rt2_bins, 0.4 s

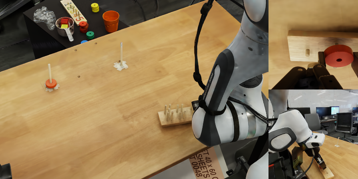R 413 -92 43, 41 -10 -91, 22 98 -1, 37. Camera -156 437 1003, 59 -28 -76, -44 -90 0

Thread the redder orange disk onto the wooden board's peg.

0 128 128 128 128 128 128 255
